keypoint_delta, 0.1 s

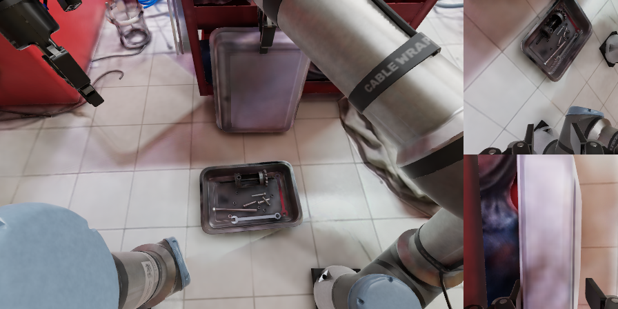R 80 417 536, 0 100 5, 2 5 -100, 65. L -272 351 293, 37 86 -34, 64 -50 -58, 40. Camera 768, -1 90 44, 100 1 0

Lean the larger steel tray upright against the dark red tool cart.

R500492505498491524498506516 L500500500497502502503497497
